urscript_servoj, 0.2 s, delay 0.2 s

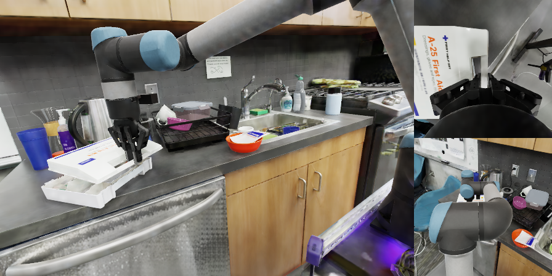R joints -144 -64 80 -107 -90 95, 461 501 98, 2 1 -100, -85 -52 -2, 18. Camera -72 584 287, 82 -49 -30, -53 -84 -9
servoj([-2.5108, -1.1181, 1.3963, -1.8708, -1.5749, 1.6549])
rq_move(202)

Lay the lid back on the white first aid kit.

servoj([-2.5197, -1.0456, 1.3001, -1.8526, -1.5692, 1.5378])
rq_move(255)
